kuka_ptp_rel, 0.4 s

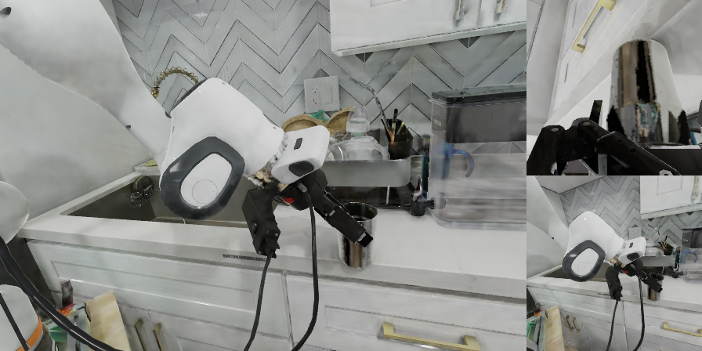R joints -25 -2 -2 -153 -11 193 9, 525 -235 62, 61 -27 -75, 41 91 1, 88. Camera 181 -490 323, 52 78 -33, 80 -59 -12

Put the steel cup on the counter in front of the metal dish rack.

PTP_REL {A1 0.11, A2 -0.03, A3 0.09, A4 -0.09, A5 0.75, A6 0.06, A7 -0.55}
